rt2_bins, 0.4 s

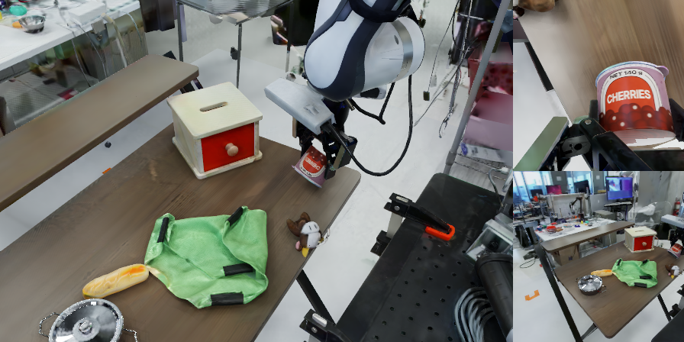R 538 -176 45, 2 7 -100, 96 -28 0, 64. Camera 208 438 610, 47 -60 -64, -79 -61 0

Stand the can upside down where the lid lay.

0 128 133 124 74 143 125 186
